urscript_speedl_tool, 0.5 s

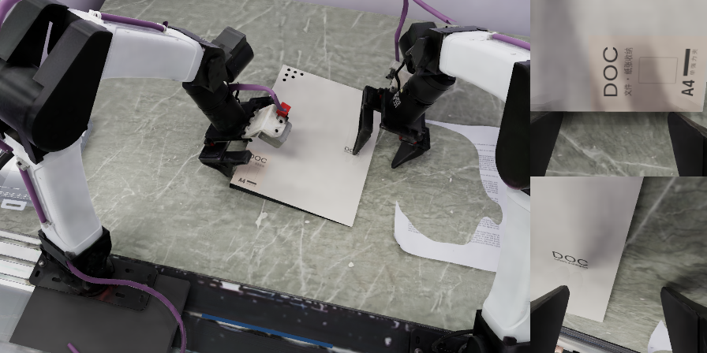R 214 688 416, -30 95 -3, 94 29 -18, 80. L -47 690 418, 44 88 -19, -35 -3 -94, 90. Camera 712, 0 88 47, 100 0 0

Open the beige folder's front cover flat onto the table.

speedl(in_tool([-0.007, -0.043, 0.012, 0.00, 0.00, 0.00]), a=5) # right
rq_move(28) # right
speedl(in_tool([-0.027, -0.094, -0.007, 0.12, 0.23, -0.16]), a=5) # left
rq_move(2) # left
